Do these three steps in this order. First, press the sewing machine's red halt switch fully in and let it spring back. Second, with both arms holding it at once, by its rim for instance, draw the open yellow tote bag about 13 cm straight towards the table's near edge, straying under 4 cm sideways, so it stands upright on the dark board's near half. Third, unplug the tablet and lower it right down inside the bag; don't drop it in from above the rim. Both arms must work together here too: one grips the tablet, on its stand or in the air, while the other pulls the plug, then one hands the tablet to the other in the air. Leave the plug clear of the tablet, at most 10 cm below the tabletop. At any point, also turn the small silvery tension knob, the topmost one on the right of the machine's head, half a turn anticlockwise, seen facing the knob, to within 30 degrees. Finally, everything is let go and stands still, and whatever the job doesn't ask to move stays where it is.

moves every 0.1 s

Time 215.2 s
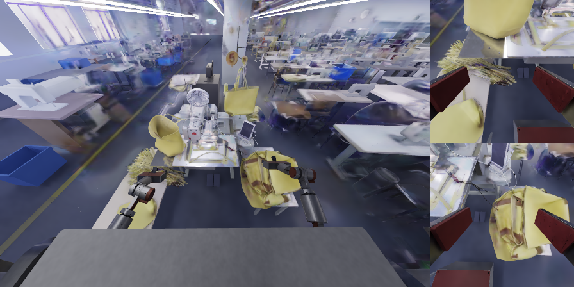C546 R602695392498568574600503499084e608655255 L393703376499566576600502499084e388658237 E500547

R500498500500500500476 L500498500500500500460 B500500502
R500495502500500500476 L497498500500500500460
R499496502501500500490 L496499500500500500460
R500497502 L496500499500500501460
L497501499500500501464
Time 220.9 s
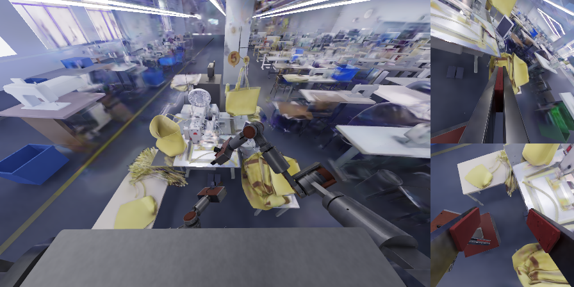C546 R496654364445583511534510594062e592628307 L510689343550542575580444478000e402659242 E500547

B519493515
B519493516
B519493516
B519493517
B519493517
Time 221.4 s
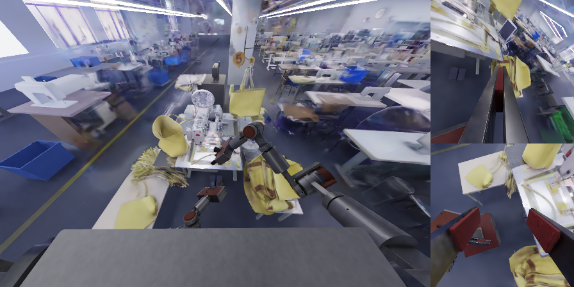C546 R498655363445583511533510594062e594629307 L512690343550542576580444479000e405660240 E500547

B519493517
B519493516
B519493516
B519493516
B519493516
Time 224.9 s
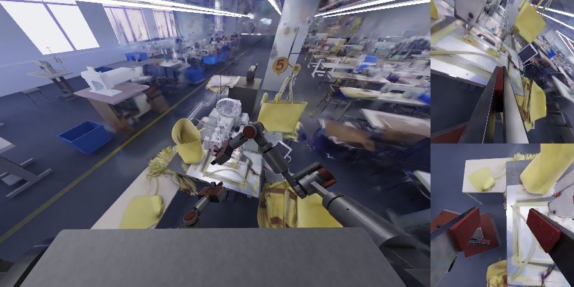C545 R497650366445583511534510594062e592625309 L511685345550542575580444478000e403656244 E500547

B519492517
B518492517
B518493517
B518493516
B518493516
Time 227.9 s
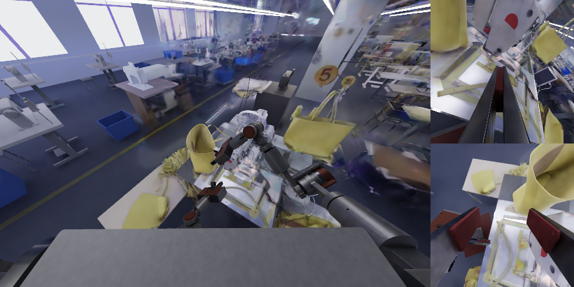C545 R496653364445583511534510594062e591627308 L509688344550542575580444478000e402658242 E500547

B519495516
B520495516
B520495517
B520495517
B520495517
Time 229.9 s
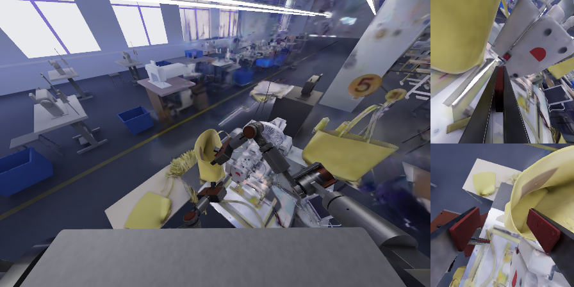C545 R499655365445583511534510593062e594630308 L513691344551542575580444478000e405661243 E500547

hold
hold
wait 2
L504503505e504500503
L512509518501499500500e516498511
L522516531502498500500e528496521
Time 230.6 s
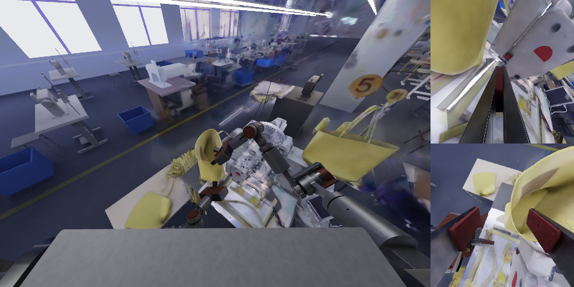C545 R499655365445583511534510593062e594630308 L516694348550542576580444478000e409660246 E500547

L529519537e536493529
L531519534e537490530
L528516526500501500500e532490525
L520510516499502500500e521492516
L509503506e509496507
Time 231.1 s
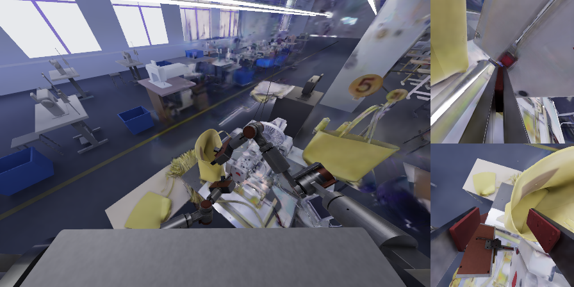C545 R499655365445583511534510593062e594630308 L529703361550542575580444478000e424656258 E500547

L502499501
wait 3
L500500501
L501500502
L501500503
L500501503
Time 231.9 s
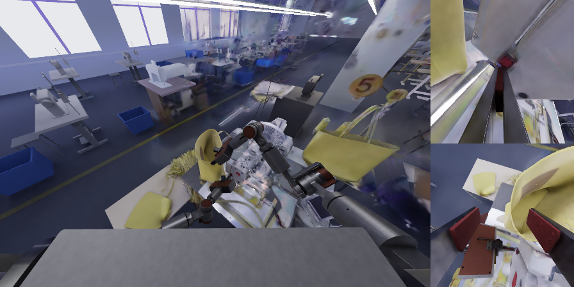C545 R499655365445583511534510593062e594630308 L529703362551542575580444478000e424656259 E500547

L500501502
L501500502
hold
L501500502
Le498499507
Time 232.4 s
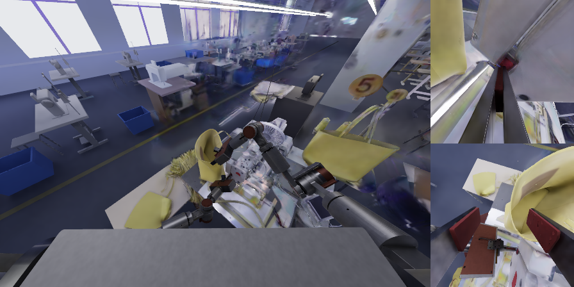C545 R499655365445583511534510593062e594630308 L530703363551542575580444478000e425656259 E500547

Le497499507
L500500501
L501500501
hold
L501500501
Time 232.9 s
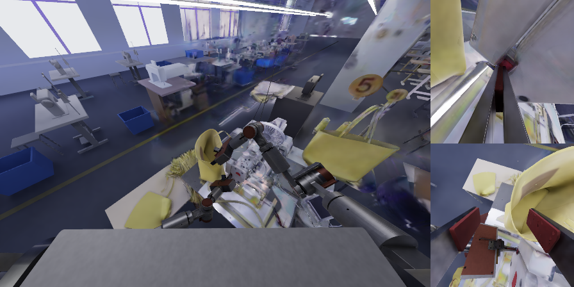C545 R499655365445583511534510593062e594630308 L530703363551542575580444478000e425655261 E500547

hold
L501500501
L501500501
L501499501
L501500501
L501500502
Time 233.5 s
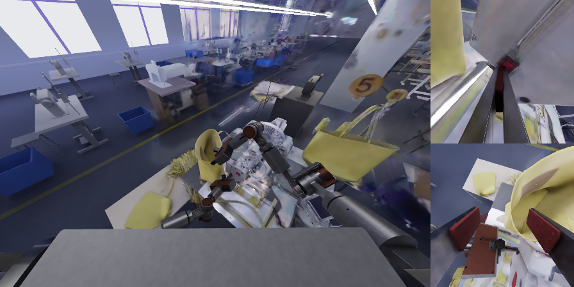C545 R499655365445583511534510593062e594630308 L530703364550542575580444478000e425655261 E500547

L501500502
hold
L500500500
hold
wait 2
L497498497
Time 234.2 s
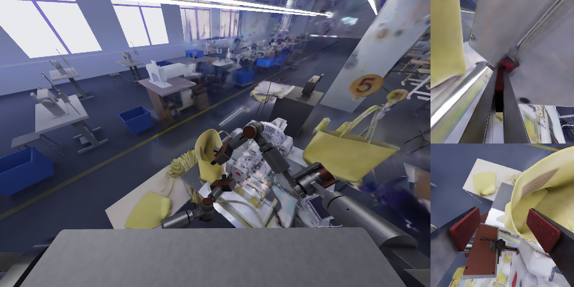C545 R499655365445583511534510593062e594630308 L530703364551542575580444477000e424655261 E500547

L495495494
L491490490
L488488486
L492494490
L498500497
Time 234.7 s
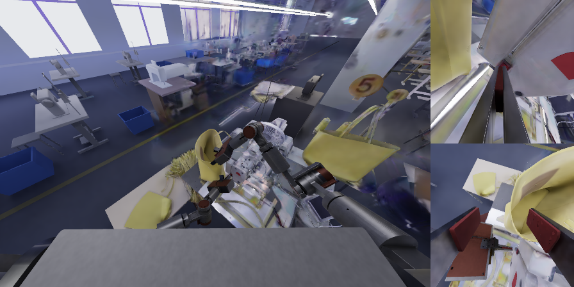C545 R499655365445583511534510593062e594630308 L526698360550542576580444477000e419657258 E500547

hold
hold
L492493492500500500540
L484486485500500500540
L476482478499500500540
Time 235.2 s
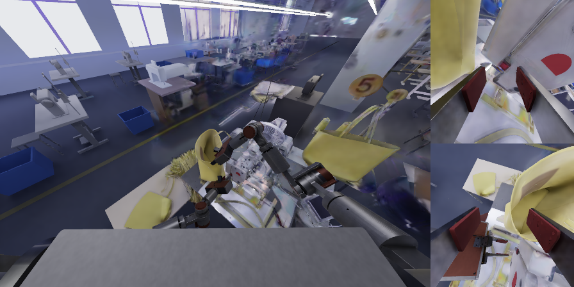C545 R499655365445583511534510593062e594630308 L522694356550542576580445477044e414659254 E500547

L472477474499500500522e475508468
L469475471500500500510e477507460
L468475470
L468476471
L470476472e482501463
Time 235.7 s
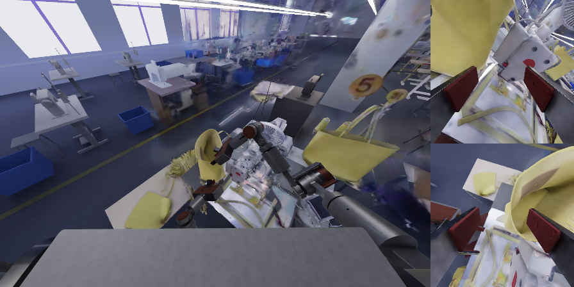C545 R499655365445583511534510593062e594630308 L506680341551541576580445477060e400661240 E500547

L475480476e492500461
L480484480
L490493489
L497499497e501500493
Le504500495
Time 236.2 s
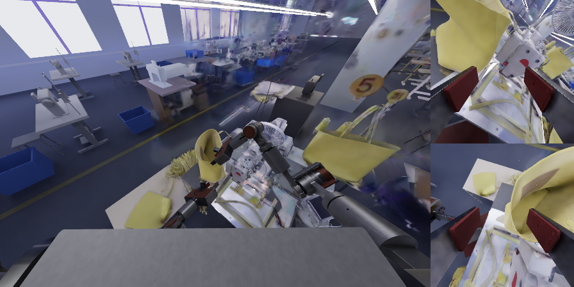C545 R499655365445583511534510593062e594630308 L499674335550542576580445477060e397661229 E500547

hold
hold
hold
L497498505504501502500e497500502
L489490518515505509500e485499511
L479482532528510519500e469497523
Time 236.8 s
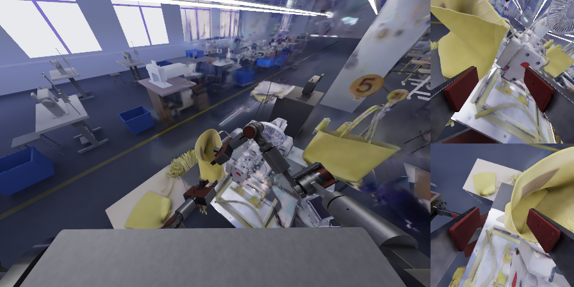C545 R499655365445583511534510593062e594630308 L496671340551535579583457465060e392660232 E500547

L475477539539516528500e456494534
L475478537544520535500e448488540
L475485531544523539500e446483542
L475497524541523541500e448478540
L474508518534521539500e454477535
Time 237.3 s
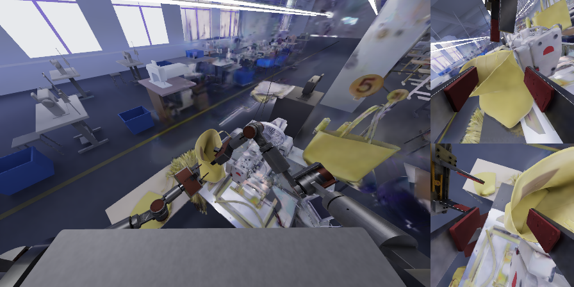C545 R499655365445583511534510593062e594630308 L484665355567514573558551437060e368653250 E500547

L476513514526516532500e465479526
L483510509514509519500e479486515
L492504504506504508500e492494506
L498501501
hold
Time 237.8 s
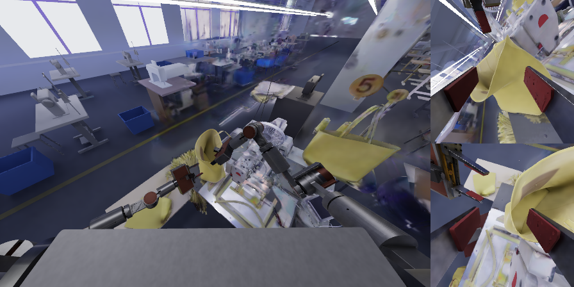C545 R499655365445583511534510593062e594630308 L478669358572517567535574443060e358647258 E500547

hold
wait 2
L502498500502503502500e493494511
L504494502507509509500e485484526
L501492506513516518500e478473540
L491496510515520525500e473463547
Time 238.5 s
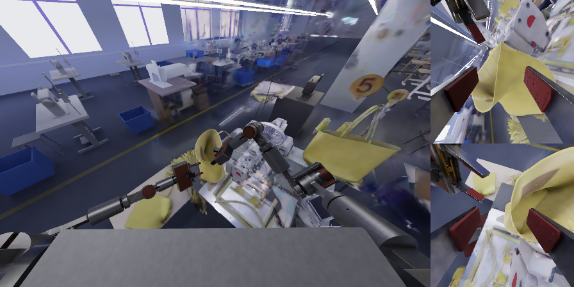C545 R499655365445583511534510593062e594630308 L478667359579523556511585449060e352640269 E500547

L474505517515520531500e470454548
L456510526514517535500e470448546
L444510533512512534500e473448537
L445506532510506527500e479457525
L460501524506503517500e486471515
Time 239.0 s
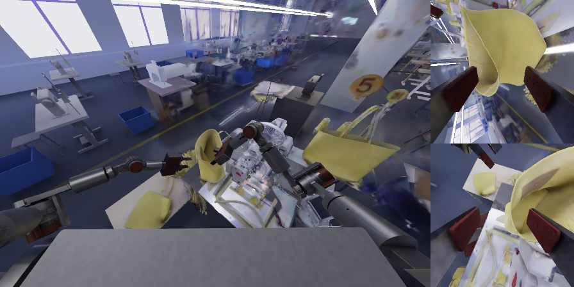C545 R499656365445583511534510593062e594630308 L455672372569555546453583471060e339617288 E500547

L484499510502501506500e495489505
L497500502
hold
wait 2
L502503507e506504503
L511512523501500501500e521513510
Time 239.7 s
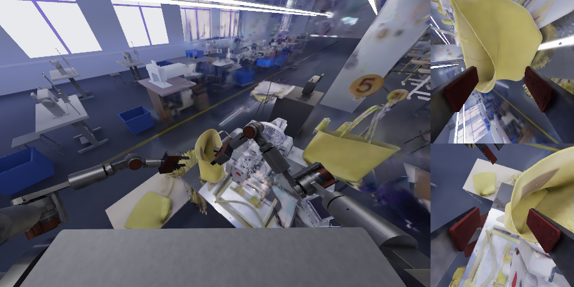C545 R499656365445583511534510593062e594630308 L453674376567558547449582472060e341616290 E500547

L524521537e540523519
L535524544500501500500e553526523
L540524540499502499500e558524523
L539518529498502498500e552518519
L528510515e533509511
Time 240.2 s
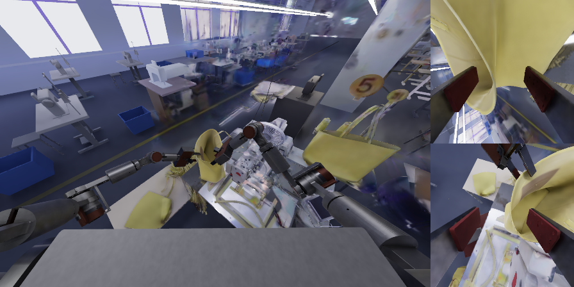C545 R499656365445583511534510593062e594630308 L470686394568558545448581473060e364627300 E500547

L513503506e514503505
L503500501
hold
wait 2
R493517505e496504496
R483552513500499500500e487509490
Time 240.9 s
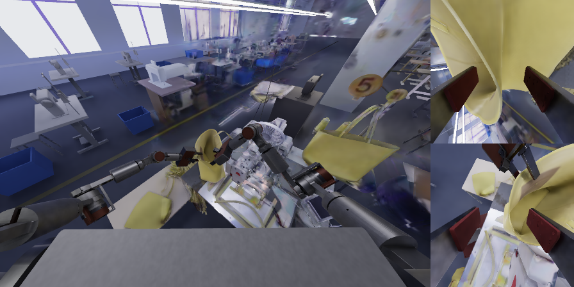C545 R497661367445583511534510594062e593630307 L472686395568558544449581473060e367628301 E500547

R483561511500498499500e486510489
R491532503e493505494
R498506500
hold
hold
hold
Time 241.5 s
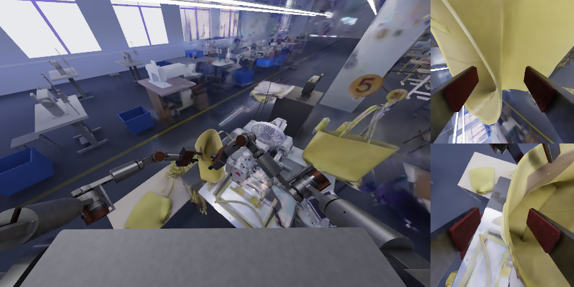C545 R495674368446584510533510594062e590633305 L472686395568558544449581473060e367628301 E500547

R500500501500500500460 L500499500500500500460
R500501501500500500460 L500498500500500500460
R500501501500500500460 L499498500500500500460
R500500501500500500474 L499498499500500500475
R500500501500500500491 L499497499500500500492
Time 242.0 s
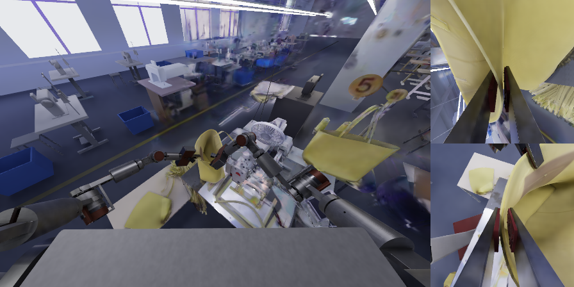C545 R494674369446583511532509594009e590633305 L471686395568558545448581474007e367627301 E500547

R500501501500500500493 L499498500500500500494e501504497
R500501501500500500493e496503496 L500498500499500499494e502505496
R500500500500500500493e496503496 L500499499499499499495
R500501500
hold
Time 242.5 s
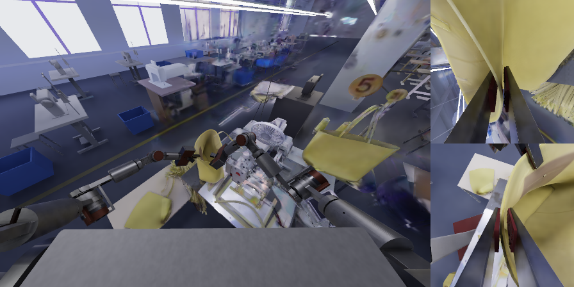C545 R494673369446583511532509594008e589633304 L471685395568558545448581473007e366628300 E500547

hold
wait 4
R498500499500501500506 L499500499500500500506
R497500498 L498500498
R496501496 L496500495
R494500494 L494500493
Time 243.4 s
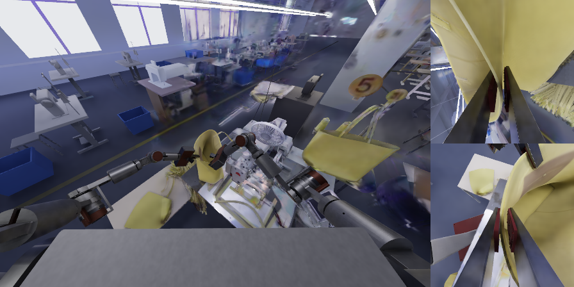C545 R493673368446583511533509594008e588633304 L469685394568558545449581472007e365628299 E500547

R492500491 L492500491
R492500490 L491500489
R494500493 L493501492
R493500493 L493501493
R492500491 L491500491
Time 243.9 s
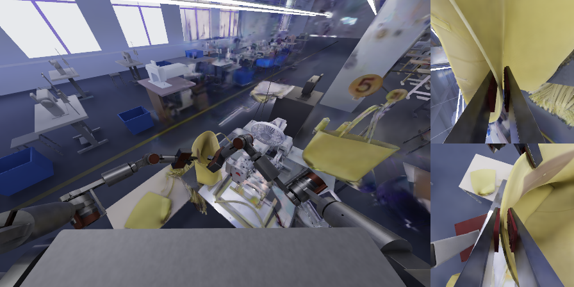C545 R489673363446583511533509594009e587635302 L466685389568558545449581472007e360628296 E500547

R494500493 L493500493
R494500493 L494500492
R491500491 L492500490
R493500493 L494501492e495504491
R494500493 L493501493e494504491
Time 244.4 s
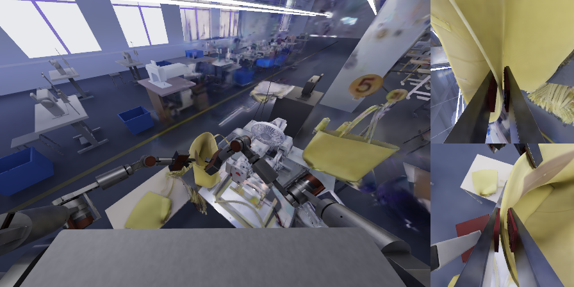C545 R486673359446583511533509594008e585636300 L462685385568558545449581472007e356628292 E500547

R492500491 L492500490
R494500494 L493500493
R494500493 L493501493
R492500491 L492501490
R493500493 L494500492
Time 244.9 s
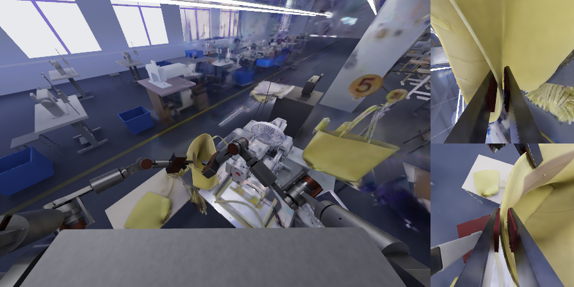C545 R482674355446583511533509594009e583637298 L459685381568558544449581472007e351628288 E500547

R494500494 L494500493
R493499493 L493500492
R493499493 L493500492
R494500494 L493500493
R494500494e501499501 L494500493
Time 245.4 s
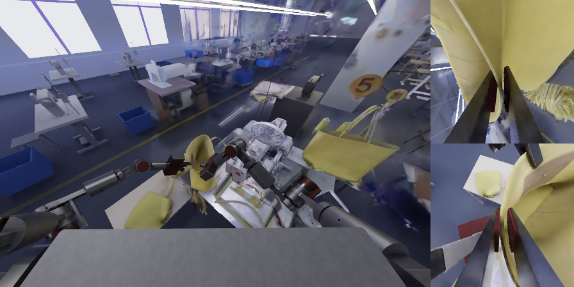C545 R479674351446583511533509594008e581638297 L456685377568558544449581472007e348628285 E500547

R495500494e502499502 L494501493
R496500496 L495500495
R496500496 L496500495
R496499496 L496500495
R496499497 L496500496
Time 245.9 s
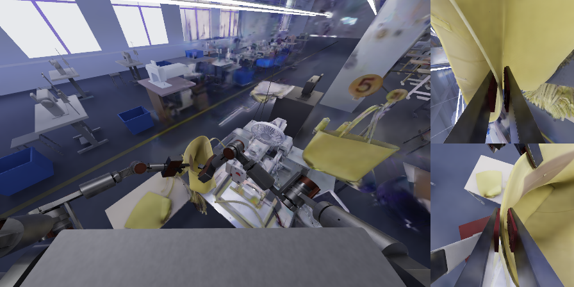C545 R477674349446583511533509594008e581638297 L454685374568558544449581472007e345627283 E500547

R496499497 L496500496
R497500497 L497500496
R497500498e503498503 L497500497
R498499499e504497504 L497501498
R498500499 L498500498
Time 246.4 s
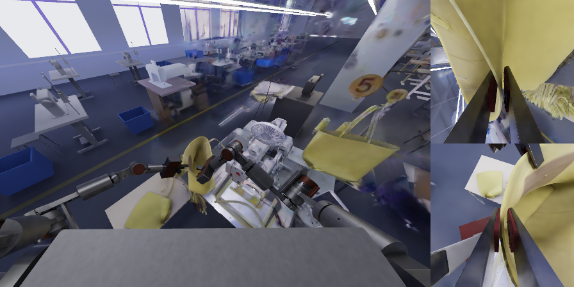C545 R475674347446583511533509594008e581637298 L452685373568558545449581472007e344627282 E500547

R498500499 L498500498
R498499499 L498500497
R498499499 L498500498
L498500498
R499499499 L498500498
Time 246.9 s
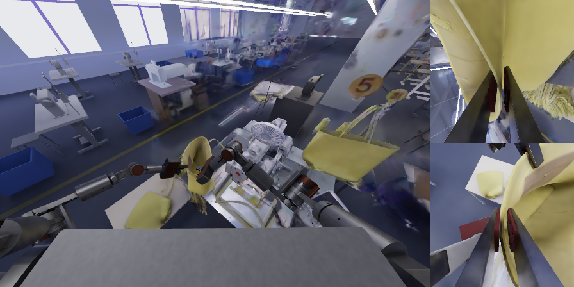C545 R474674346446583511533509594008e581637298 L451685372568558545449581472007e343627281 E500547

R498499499e503498503 L498500498
R498500499e503498504 L498500498
R498500499 L498500498
R498499499 L499500498
R498499499 L499500498
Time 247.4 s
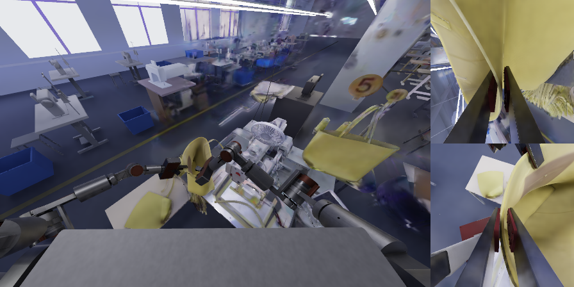C545 R473674345446583511533509594008e582637299 L451685371568558545449581472007e342627280 E500547

L498500498
R499500500 L498500498
hold
hold
hold
hold
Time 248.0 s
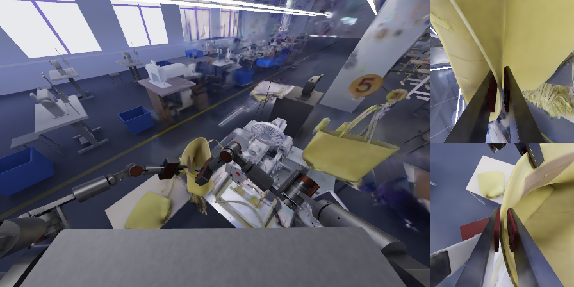C545 R473674344446583511533509594008e581637298 L450685370568558544449581472007e341626279 E500547

R500500500500500500535 L500500500501501500524
R500500500500500500535 L500500500500501500524
R500499500500500500518 L500500499500500500509
hold
hold
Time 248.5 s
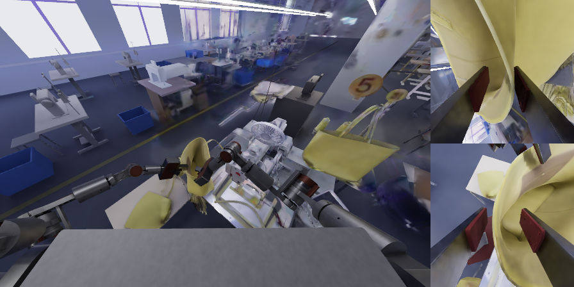C545 R473674344446583511533509594043e581637298 L450685370569557545449582473030e341626279 E500547

hold
hold
hold
R504492499 L495494497
R508484499 L489488493
R512477496 L485482492
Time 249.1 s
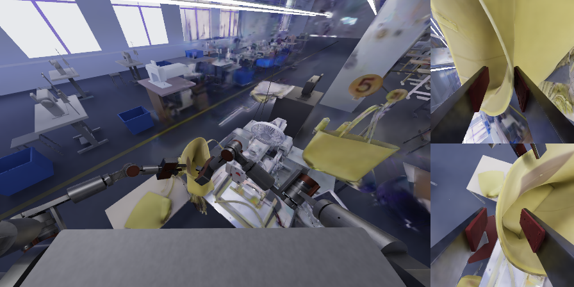C545 R474671343446584511533509594043e582637299 L448682369569557545449582473030e339625278 E500547

R517471494 L483478491
R522469489 L484474494
R525466485 L486471496
R528467480 L489470499
R531466477 L491467503
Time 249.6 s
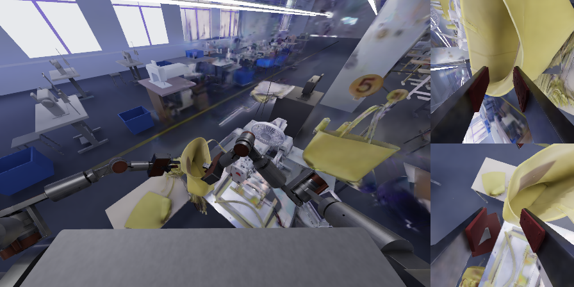C545 R488652335446584511533509594043e590635302 L441666366569558544449582473030e329615276 E500547

R533465475 L492465505
R532465475 L493465505
R531466476 L493466505
R530467477 L493467504
R525473481e500498501 L494473503
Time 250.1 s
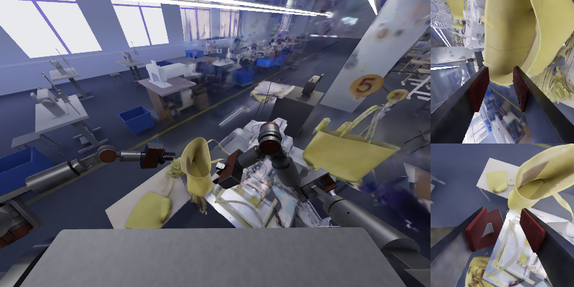C545 R504634322446584511533509594043e595633305 L437649368569558544449582473030e325606279 E500547

R520479485e496499500 L495478503
R510488491 L497488502
R502497497 L499496501
hold
hold
R500501499498501502500e503503497
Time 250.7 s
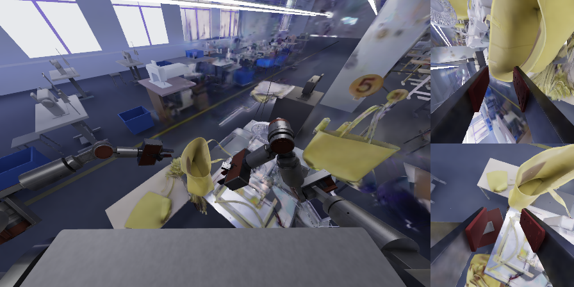C545 R508630319446583511533510594043e595634304 L436644369569557545449582473030e324603279 E500547

R498504496490504505500e507509491
R495508491480507510500e510516482
R495509489471512514500e516524472
R496508490463517518500e521528463
R499505494457521520500e524530455
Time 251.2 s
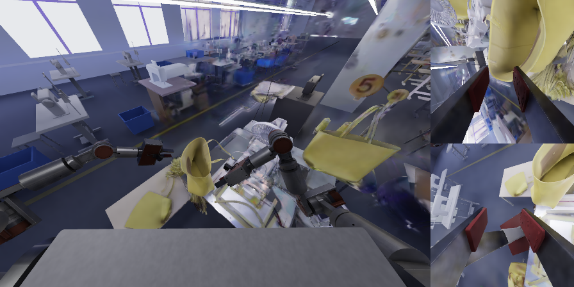C545 R505633314426566487543561566043e602643290 L436644369569557545449582473030e324603279 E500547

R507504503450525522500e527530446
R518504515445528523500e530528440
R532507529441532523500e531523435
R547514541442533523500e531517433
R565526549442534523500e532512431
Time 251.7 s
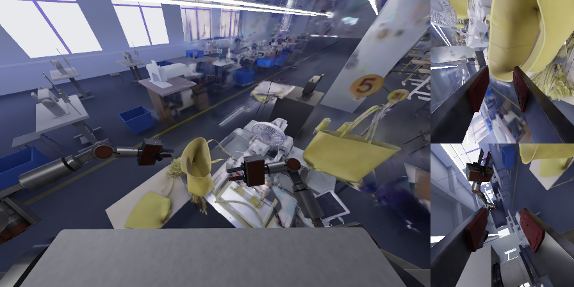C545 R517635326402517492518592466043e616655262 L436644369569557545449582473030e324603279 E500547

R581539550444534523500e530505433
R593549546448534522500e528500436
R599556537453532519500e526495442
R597556525461529517500e523492451
R584548513470524514500e518491461
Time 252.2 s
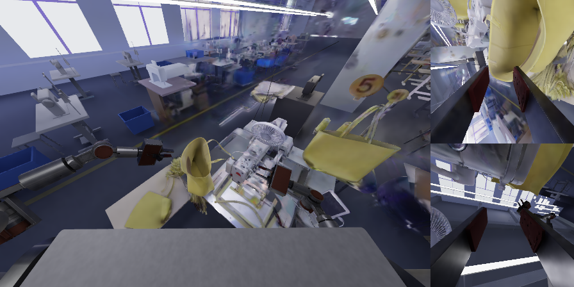C545 R569662349415497552448518416043e630655230 L436644369569557545449582473030e324603280 E500547

R567540505477518510500e513492471
R540524502488510506500e508495484
R514509499496504502500e503498494
R503501500
hold
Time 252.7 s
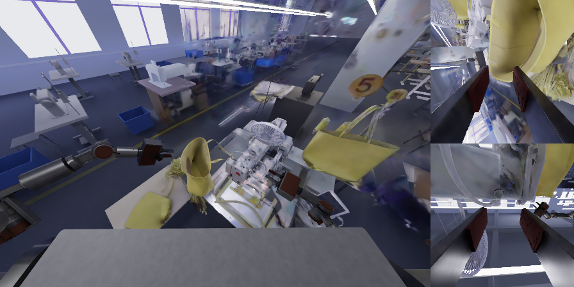C545 R583670350423500564436500423043e633653224 L436644369569557545449582473030e324603279 E500547

hold
hold
R488506514e491505514
R463515541e474512541
R455514547e470512548
R474503525e484505526
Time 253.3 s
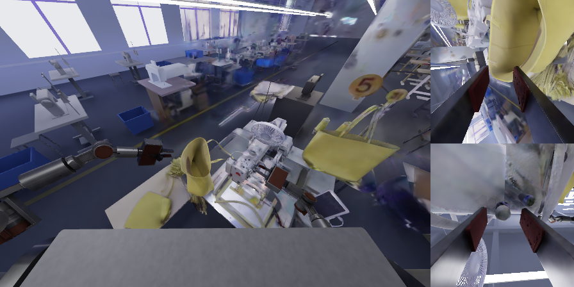C545 R571674364423500564436500423043e626656235 L435644369569557545449582473030e324603279 E500547

R493499506
hold
hold
hold
R501501501500500500468
R501502501500500500468
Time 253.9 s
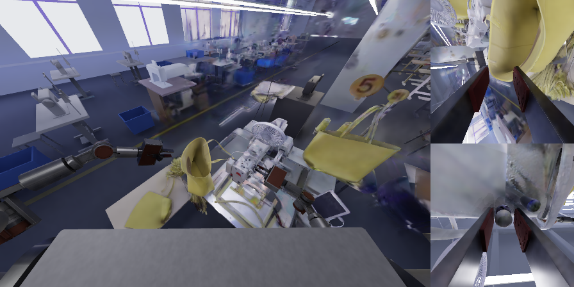C545 R571675364423500564436500423023e625657237 L436644369569557545449582473030e324603279 E500547

R500501500500500500485
R500500500500500500491
R501500500500500500491
R500500500500500500491
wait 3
R500500500514500488490
R500500500528500477490
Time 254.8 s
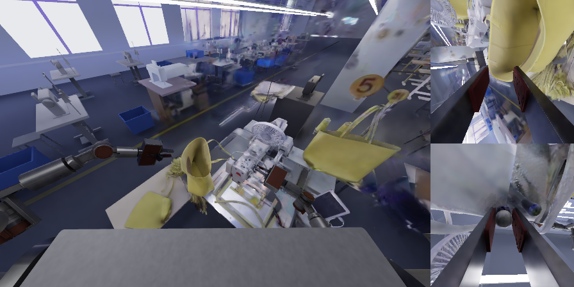C545 R571675364423500564437513423020e625657237 L436644369569557545449582473030e324603279 E500547

R501500500534500472490
R501500500538500468490
R500500500540500467490
R500499500541500466490
R500500500540500466490
